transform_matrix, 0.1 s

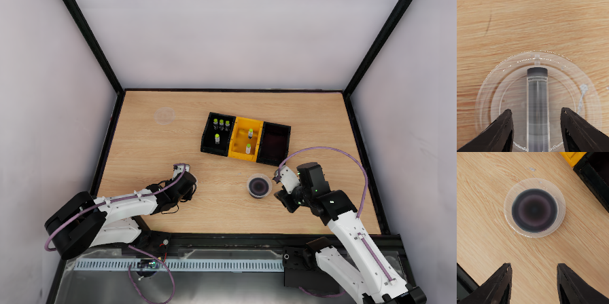R 186 -169 159, 37 43 -83, 76 -65 1, 36. L 227 193 28, 61 -1 -79, -3 -100 0, 35. Camera -133 -22 968, 49 5 -87, 11 -99 0
right matrix: 0.530 0.763 0.369 0.186 0.633 -0.646 0.427 -0.169 0.564 0.007 -0.826 0.159; gripper: 0.036
left matrix: 0.789 -0.026 0.614 0.227 -0.022 -1.000 -0.013 0.193 0.614 -0.003 -0.789 0.028; gripper: 0.035

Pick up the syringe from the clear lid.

right matrix: 0.530 0.763 0.369 0.186 0.632 -0.646 0.427 -0.168 0.565 0.007 -0.825 0.159
left matrix: 0.789 -0.027 0.613 0.227 -0.023 -1.000 -0.014 0.193 0.613 -0.003 -0.790 0.028; gripper: 0.032
